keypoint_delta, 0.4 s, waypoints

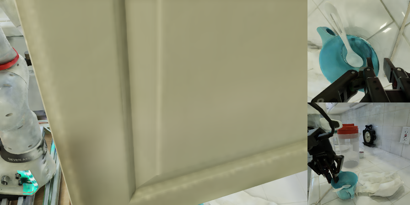R 43 771 543, 17 98 -12, -83 21 51, 24. Camera 829, 0 65 76, 100 0 0

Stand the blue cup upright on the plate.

R499503500504500498497502504
